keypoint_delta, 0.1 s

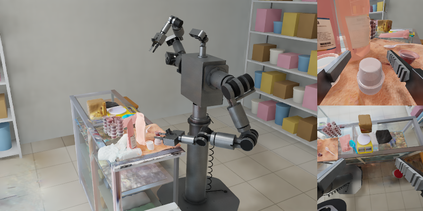R -53 394 2379, -54 82 -22, -34 3 94, 78. L -1 812 1672, -86 10 49, 50 1 87, 56. Camera 877, 0 34 94, 100 0 0

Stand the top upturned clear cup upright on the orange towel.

R500500500500500500500500500 L502511500498502497503503504
